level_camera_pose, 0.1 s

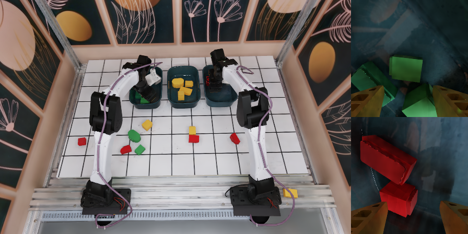R 172 910 723, -8 92 39, 1 39 -92, 58. L -171 908 658, 5 97 23, 73 12 -68, 53. Camera 956, -2 87 50, 100 2 0
R543727431492592539501539408058 L457727414505597523573512432053

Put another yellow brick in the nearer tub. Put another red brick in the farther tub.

R546708418492591540518541410058 L457706408509596526574511433053
